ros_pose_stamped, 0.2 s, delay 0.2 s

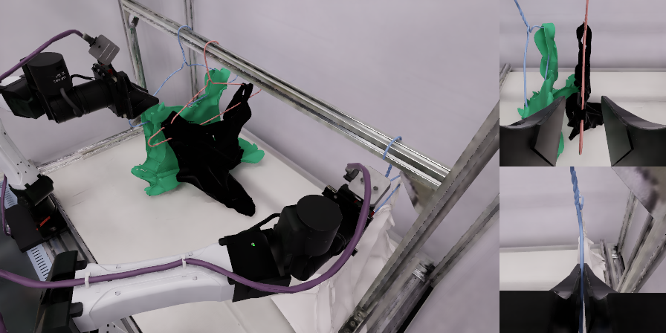R 419 -433 385, 100 0 -3, 0 -100 -5, 4. L 292 65 437, 100 1 -1, 1 -100 0, 43. Camera 16 -552 820, 52 52 -68, 73 -68 4
right_pose: {position: {x: 0.4193, y: -0.4332, z: 0.3853}, orientation: {x: -0.719, y: 0.018, z: -0.695, w: 0.017}}
right_gripper: {position: 0.0037}
left_pose: {position: {x: 0.2917, y: 0.0648, z: 0.4369}, orientation: {x: -0.711, y: -0.002, z: -0.703, w: 0.005}}
left_gripper: {position: 0.0432}

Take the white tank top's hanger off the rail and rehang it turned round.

right_pose: {position: {x: 0.4257, y: -0.4284, z: 0.4362}, orientation: {x: -0.709, y: 0.022, z: -0.704, w: 0.036}}
right_gripper: {position: 0.0000}
left_pose: {position: {x: 0.2917, y: 0.0648, z: 0.4370}, orientation: {x: -0.711, y: -0.002, z: -0.703, w: 0.005}}
left_gripper: {position: 0.0439}
